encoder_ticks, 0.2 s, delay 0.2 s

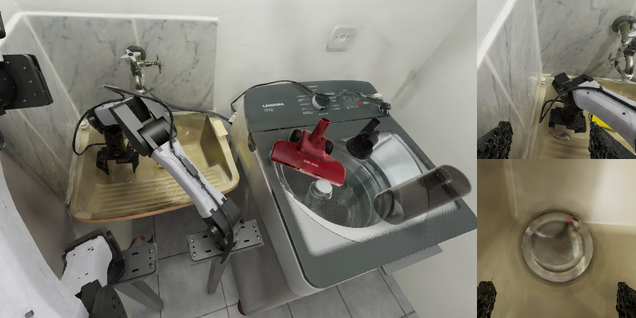R joints 35 153 119 -61 -11 35, 370 153 105, -17 11 -98, -2 -99 -10, 85. L joints 19 47 84 -66 13 7, 209 181 581, 88 8 -47, 9 -100 0, 54. Camera -185 -32 820, 57 -29 -77, -29 -95 14
2445,3788,3406,1357,1928,2443,85,2267,2580,3004,1298,2194,2125,54

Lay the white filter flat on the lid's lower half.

2450,3821,3354,1454,1927,2474,86,2267,2580,3004,1298,2194,2125,55
